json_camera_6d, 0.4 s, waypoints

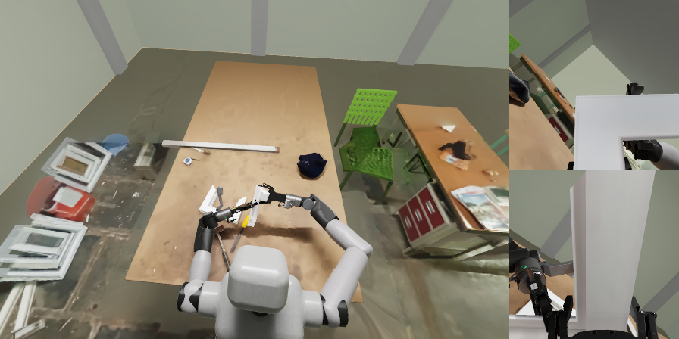R 24 123 1103, -98 -21 1, 21 -98 -2, 69. L 2 185 1164, 94 -33 6, 7 2 -100, 59. Camera 1221, 2 -62 -79
{"right": {"position": [0.024, 0.123, 1.103], "rotation": [-0.011, 0.015, -1.000, 0.214, -0.977, -0.017], "gripper": 0.069}, "left": {"position": [0.002, 0.185, 1.164], "rotation": [-0.330, -0.943, -0.045, 0.074, 0.021, -0.997], "gripper": 0.059}}

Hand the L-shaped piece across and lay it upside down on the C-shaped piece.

{"right": {"position": [0.053, 0.134, 1.105], "rotation": [-0.027, -0.010, -1.000, 0.225, -0.974, 0.004], "gripper": 0.070}, "left": {"position": [0.001, 0.182, 1.163], "rotation": [-0.333, -0.942, -0.047, 0.071, 0.025, -0.997], "gripper": 0.019}}
